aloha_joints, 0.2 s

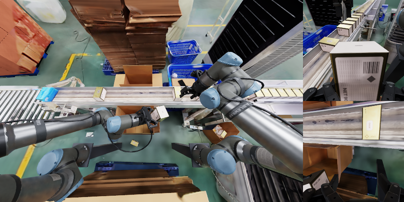R joints -64 -80 -117 -72 110 24, 385 -334 229, -11 31 -94, 2 -95 -31, 88. L joints -137 -108 -126 16 73 14, 267 -131 179, 28 -77 -57, -94 -34 0, 78. Camera 118 -94 779, 40 1 -92, 0 -100 -1
[-2.397, -1.889, -2.193, 0.271, 1.270, 0.236, 0.89, -1.116, -1.392, -2.035, -1.260, 1.923, 0.415, 1.00]

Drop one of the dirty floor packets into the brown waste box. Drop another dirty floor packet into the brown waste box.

[-2.397, -1.889, -2.193, 0.271, 1.270, 0.236, 0.44, -0.885, -1.334, -2.039, -1.229, 1.915, 0.510, 1.00]
